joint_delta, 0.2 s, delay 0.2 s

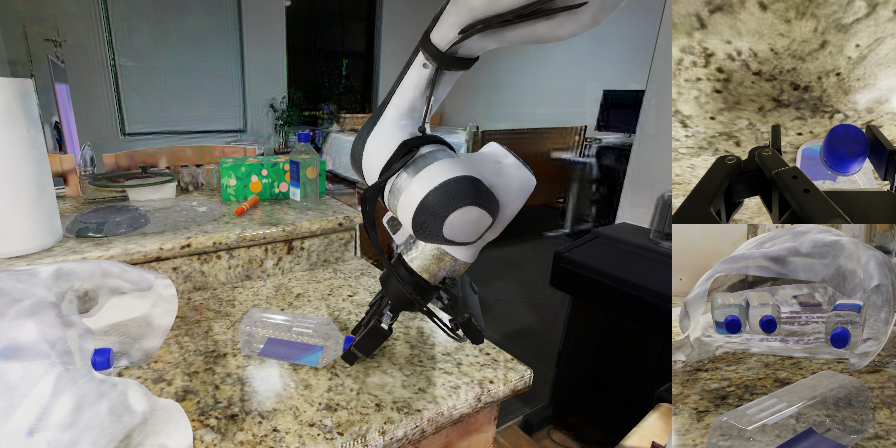R joints 32 -5 -17 -159 110 167 -131, 404 91 26, 42 34 -84, -63 78 0, 60. Camera -10 422 391, 78 -55 -31, -57 -82 2

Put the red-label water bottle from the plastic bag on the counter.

R501498504499500504502500
